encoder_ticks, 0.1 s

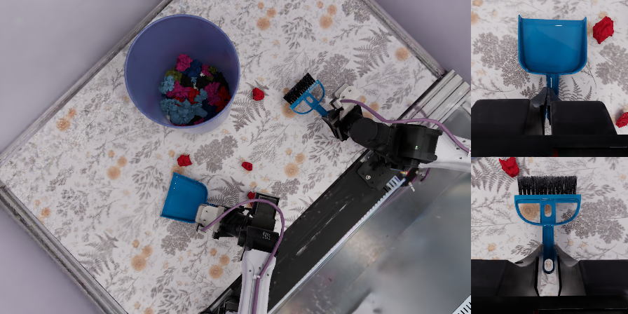R joints 32 37 18 -25 25 22, 208 -242 74, 79 1 -61, 0 -100 -1, 18. L joints -58 90 47 -43 -54 -86, 234 158 52, 70 40 -59, 51 -86 1, 2. Camera 271 37 970, 3 -3 -100, -70 -72 0
2414,2464,2257,1766,2328,2303,18,1394,3076,2579,1558,1439,1065,2

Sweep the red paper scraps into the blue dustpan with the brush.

2414,2464,2257,1766,2328,2303,0,1389,3092,2545,1607,1432,1058,0
